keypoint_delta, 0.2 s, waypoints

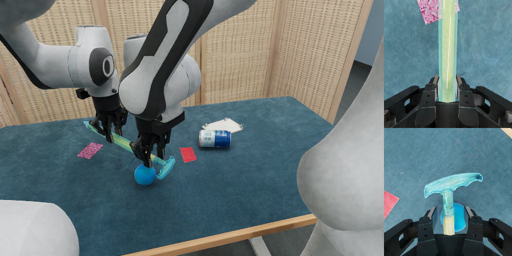R -107 430 522, 0 100 -1, -60 0 -80, 42. L -253 429 634, 0 100 0, 59 0 80, 24. Camera 543, 0 53 85, 100 0 0

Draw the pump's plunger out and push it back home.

R502482500504500505498500497 L500500501487499480515499518
